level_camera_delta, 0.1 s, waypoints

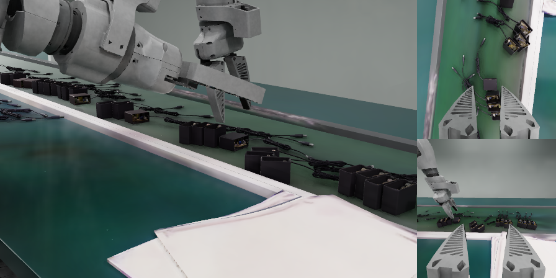R 20 120 702, 70 36 61, 66 0 -75, 119. L 51 221 1042, 18 98 6, -68 17 -71, 73. Camera 303, 0 26 96, 100 0 0

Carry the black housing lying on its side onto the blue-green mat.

L502500497500500500499
